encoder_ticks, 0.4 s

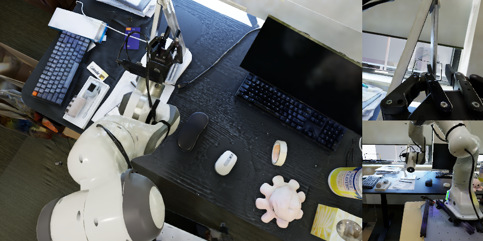R joints 47 43 -17 -109 -141 105 -17, 736 286 264, 96 -2 26, -7 -98 18, 29. Camera 324 84 1044, 19 8 -98, 38 -93 -1
2586,2539,1850,812,443,3248,1853,29

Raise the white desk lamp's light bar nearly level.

2558,2579,1853,896,444,3303,1838,26
